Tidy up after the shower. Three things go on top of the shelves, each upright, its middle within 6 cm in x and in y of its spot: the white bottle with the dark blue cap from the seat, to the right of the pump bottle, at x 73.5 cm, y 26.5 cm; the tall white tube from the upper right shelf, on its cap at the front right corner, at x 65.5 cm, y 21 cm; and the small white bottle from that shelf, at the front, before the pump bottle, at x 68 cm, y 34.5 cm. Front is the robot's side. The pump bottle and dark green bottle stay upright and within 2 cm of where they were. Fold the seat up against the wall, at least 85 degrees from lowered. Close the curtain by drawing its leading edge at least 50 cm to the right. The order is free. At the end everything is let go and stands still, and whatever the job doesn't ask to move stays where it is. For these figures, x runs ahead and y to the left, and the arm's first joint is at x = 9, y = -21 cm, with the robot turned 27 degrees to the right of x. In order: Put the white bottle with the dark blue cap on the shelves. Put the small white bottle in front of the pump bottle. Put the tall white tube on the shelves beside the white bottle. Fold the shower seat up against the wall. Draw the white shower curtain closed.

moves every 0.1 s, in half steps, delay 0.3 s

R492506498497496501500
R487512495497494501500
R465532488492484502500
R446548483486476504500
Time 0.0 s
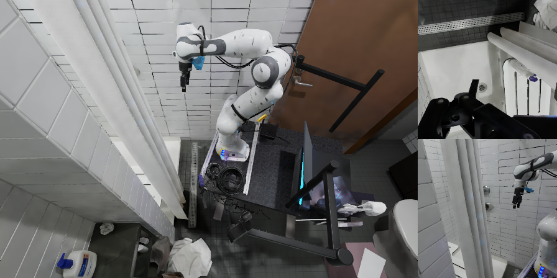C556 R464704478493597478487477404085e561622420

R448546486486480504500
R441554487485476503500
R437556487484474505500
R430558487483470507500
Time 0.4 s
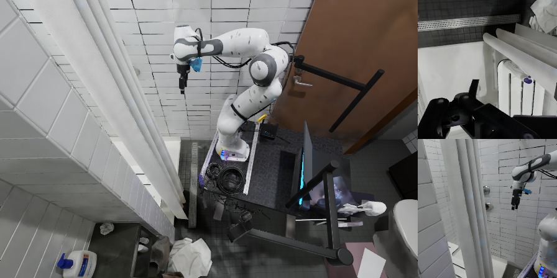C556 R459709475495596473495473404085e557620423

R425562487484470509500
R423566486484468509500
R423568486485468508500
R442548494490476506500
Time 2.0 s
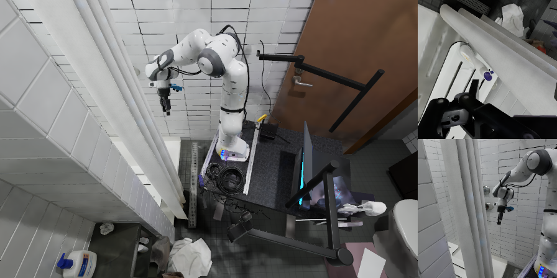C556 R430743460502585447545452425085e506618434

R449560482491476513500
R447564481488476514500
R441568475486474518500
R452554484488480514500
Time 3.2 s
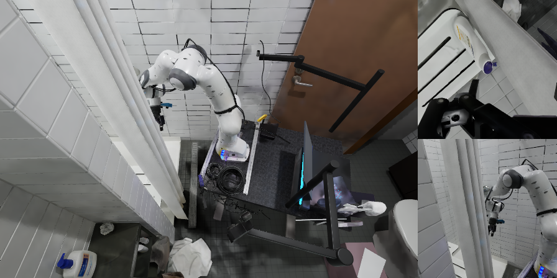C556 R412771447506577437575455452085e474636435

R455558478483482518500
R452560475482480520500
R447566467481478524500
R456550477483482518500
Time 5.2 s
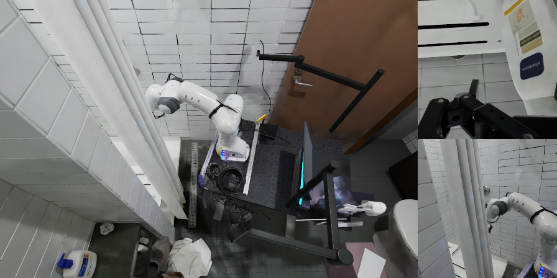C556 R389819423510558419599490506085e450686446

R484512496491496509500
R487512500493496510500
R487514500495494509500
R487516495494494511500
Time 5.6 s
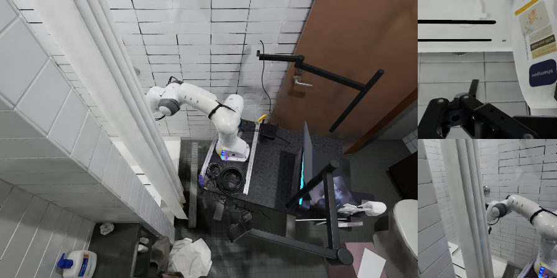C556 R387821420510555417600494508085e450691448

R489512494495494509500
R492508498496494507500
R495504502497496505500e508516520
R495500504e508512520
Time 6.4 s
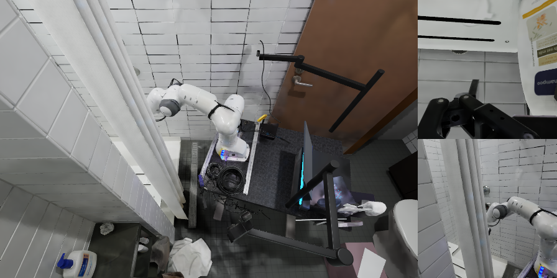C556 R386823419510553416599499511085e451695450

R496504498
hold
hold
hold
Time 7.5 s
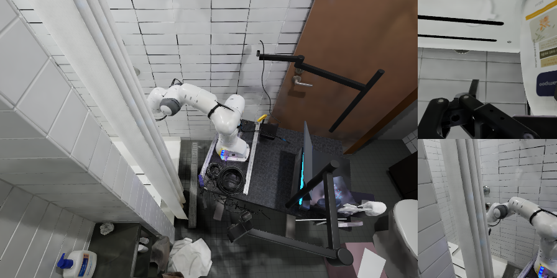C556 R385824420509553416599500511085e452696452

R548484550488532501494e538452573
R559476543487540502494e548436580
R550472522489534503500
R564468507489534503488
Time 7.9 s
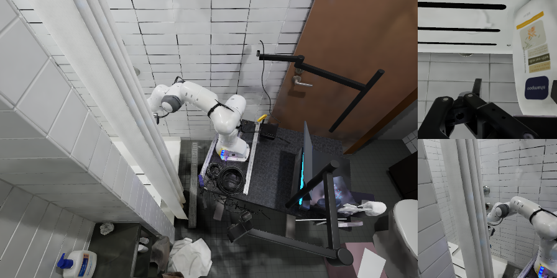C556 R389826430500550414600499500077e455696459

R567468493493534501488
R567470481496532500491e547426552
R556472480498524499500e544438546
R551468482497520501500
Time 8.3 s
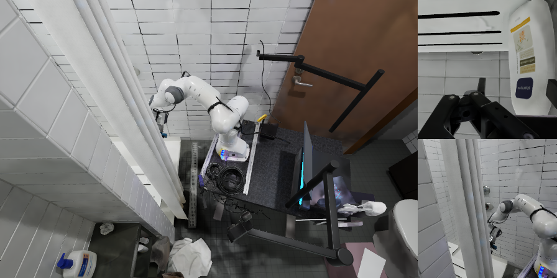C556 R396826434484545412598500482061e461692469

R547470489497518501500
R544474489497518501500
R540476489500516500500e553470549
R535478489500516500500
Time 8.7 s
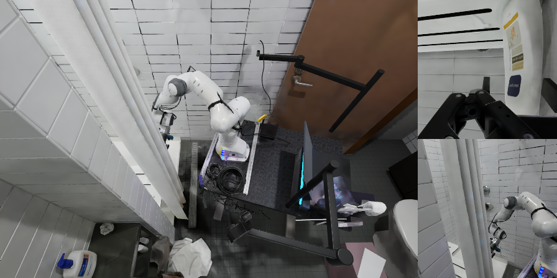C556 R402825432474543413596500472061e467688476

R537478490498512499500
R539482491498510499500
R540486489498508499500e555492545
R535488489e554498543
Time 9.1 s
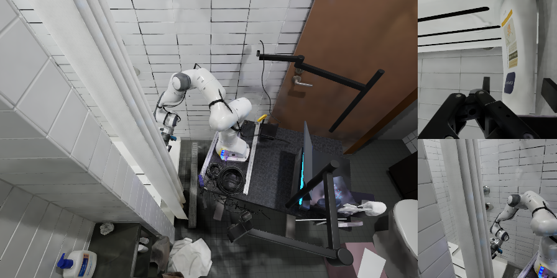C556 R405824432467542416593500463061e473687482

R529490488
R524494490
R520496488
R516498486
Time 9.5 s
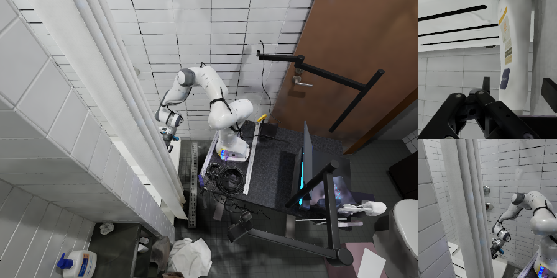C556 R408823432464542417592501460061e479687487

R516498486
R515498490
R512498495
R507496499
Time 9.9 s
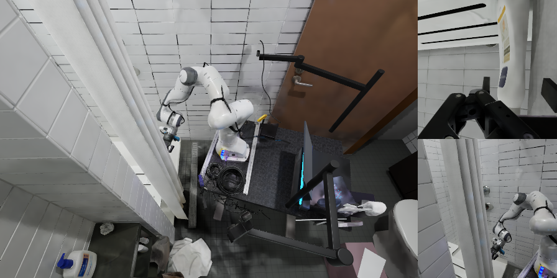C556 R408823431463541417592501460061e481687489

R504496505
R502496505
R502496505
R503496504
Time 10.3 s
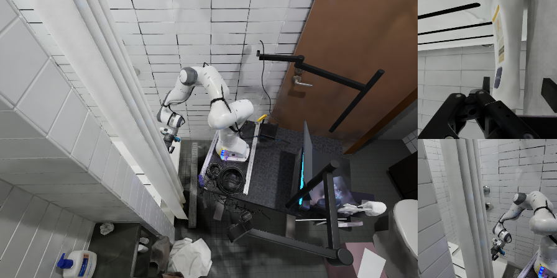C556 R410823430464541416592500460061e481687489

R504496502
hold
hold
hold
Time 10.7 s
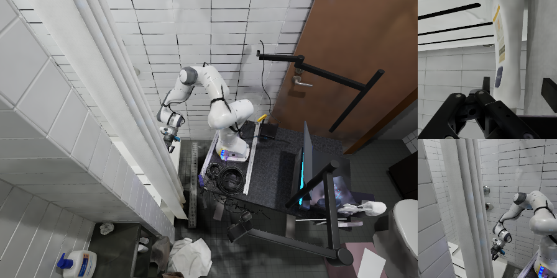C556 R410822430464542417592500460061e481687489

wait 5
R496502491500504500492
R493504483500508500492
R485508460500514500494e533536527
R474512443499518502500e550560538
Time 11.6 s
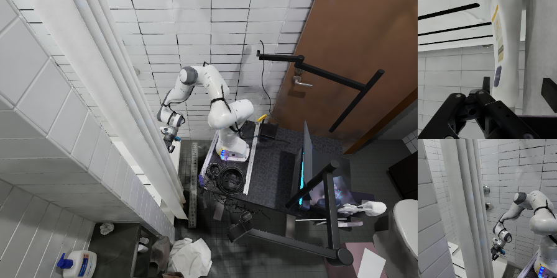C556 R410822430464542417592499460059e482687489

R473508449498518504500
R472512451496514503500
R470514459496510503500
R466512462498508504500e531570519
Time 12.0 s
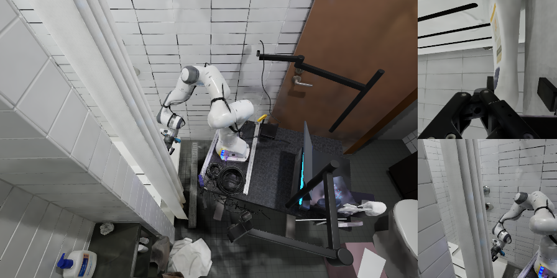C556 R409823424461544419590499456053e484689491

R467510469500506504500e535568519
R468506471498506504500
R472506476495508504500
R475508480496508503500e531558514
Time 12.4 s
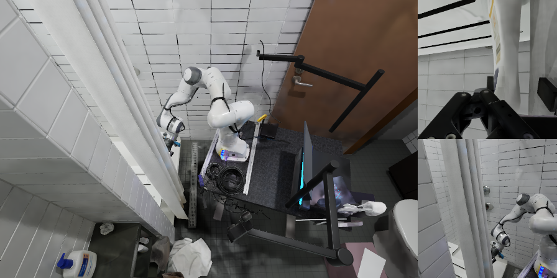C556 R407824419460544420589499455053e487694493

R475506480496506503500e532558512
R475504480496506503500
R475504480496506503500
R476504481496506503500
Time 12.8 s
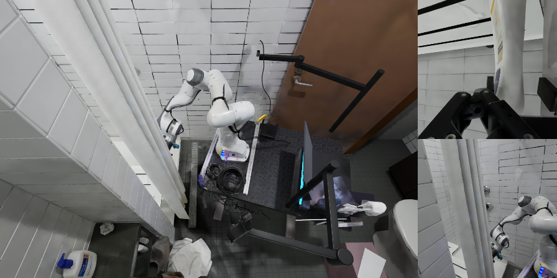C556 R406825416459544420589499455053e490699494

R479504484497506501500e520542504
R479502489e520538506
R481502492497506501500
R484500496496506503500
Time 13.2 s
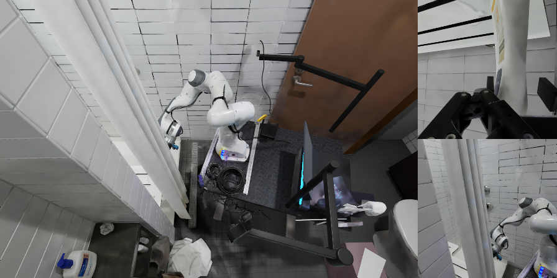C556 R405825414459543420589500454053e492703495

R486500497496506503500
R486500497496506503500
R486500497
R490502497
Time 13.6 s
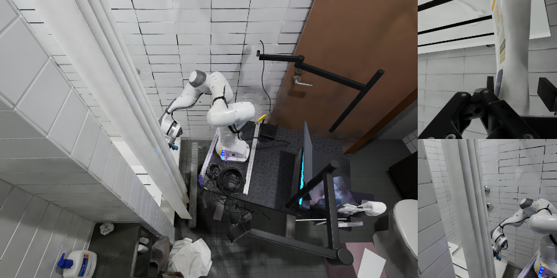C556 R404825413459543420589499454053e493705495

R494504499
R495504502
R496504503
hold
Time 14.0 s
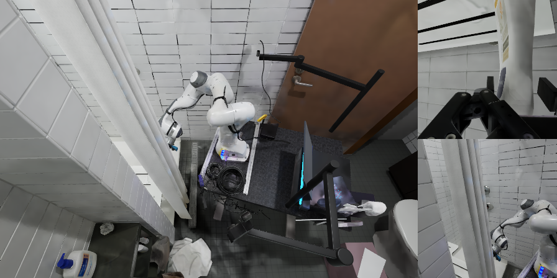C556 R403825413457542420588499452053e494707496

hold
hold
hold
hold
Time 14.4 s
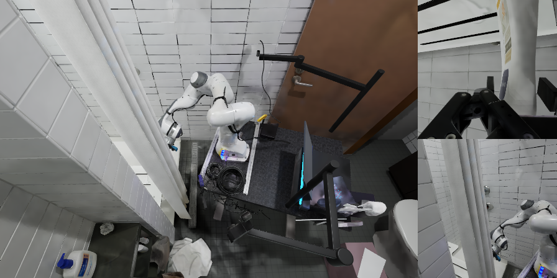C556 R402825413456541420587499451053e494708496

R503500499503498499460
R503500499503498499460
R503500499503498499460
R503500499503498499460
R502500501503498499467
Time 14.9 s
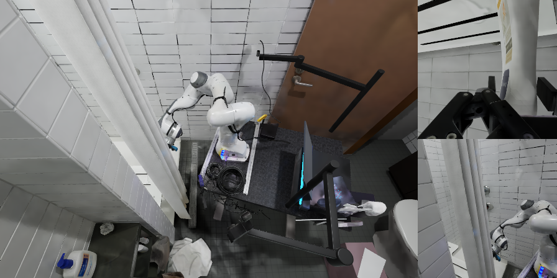C556 R402825413456541420587499452041e494708496

R503500504503500499467
R503500504501500498467
R503500504
R503500504
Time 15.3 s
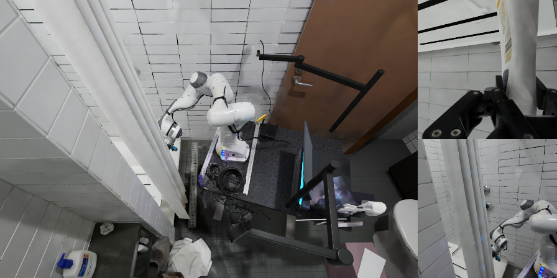C556 R402825413456542420588500452034e494708496

R503500504
R504500502
R503496504
R503492504
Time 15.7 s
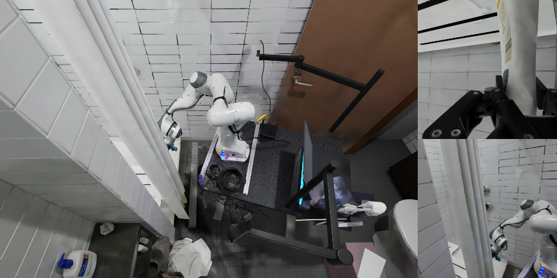C556 R402825413457542420588500452033e494708496

R501478512
R496462520e518476512
R491442538e522454514
R485422553498500499490
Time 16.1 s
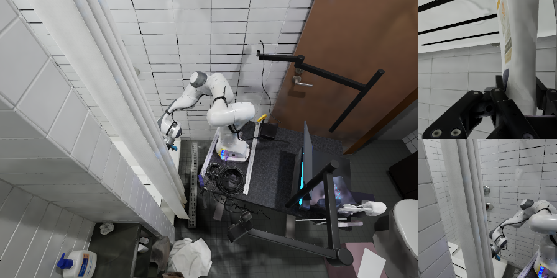C556 R402825414456543421588500452033e494706496

R474398566501502494490
R468380569502502488490
R464360563507502479490
R461348556512504473490
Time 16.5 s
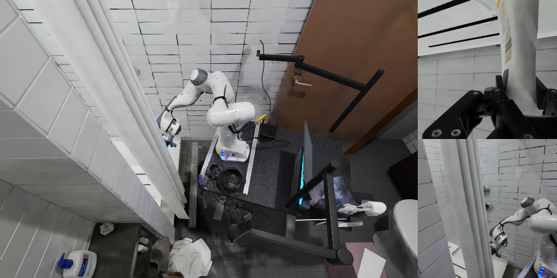C556 R398820422456546423587499450033e494699496

R466340547518506466490
R469336540519510465490
R488380523514506474490e486342429
R506424510508502481490
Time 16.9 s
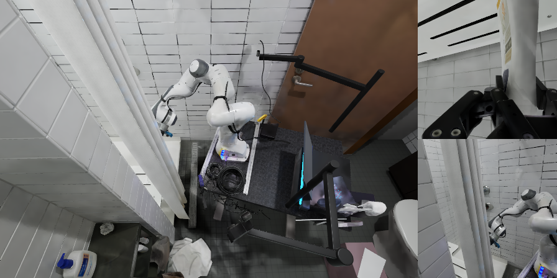C556 R390802433457555428584494446033e492680493

R520466501499500488490
R522492501494502494490
R518502500490502497490
R512500502492502498490
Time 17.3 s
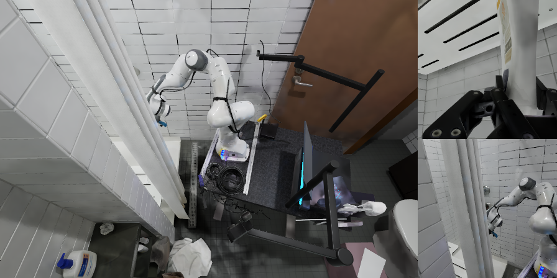C556 R386786436462566435582491443033e489661485

R504494502493500501490
R497492501
R495494497
R492494498
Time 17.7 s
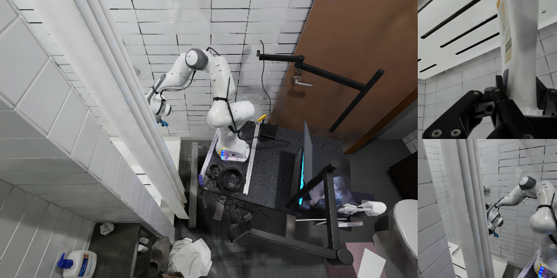C556 R389787436463565434581487442033e490659484

R490496497
R492496498
R492498498
R496500500
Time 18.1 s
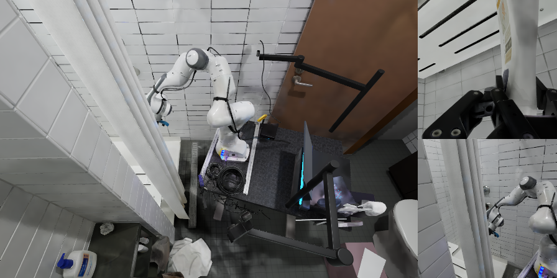C556 R389787436463564433581487443033e490659485

hold
hold
hold
hold
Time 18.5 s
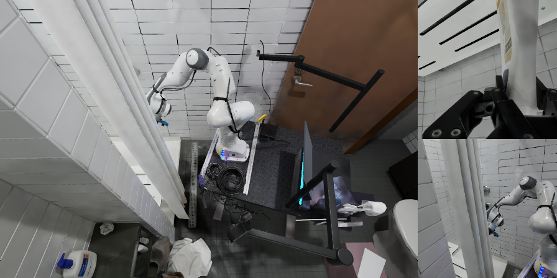C556 R388786436463564433581488443033e490659485

hold
hold
hold
hold
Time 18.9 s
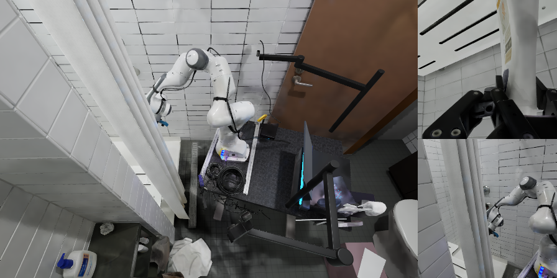C556 R388786436463564433581488443033e490659485

R491454513507508490490
R481410526514514482490
R481366535519520476490
R488336539527524471490
R507324533529526470490
R526326528529528470490
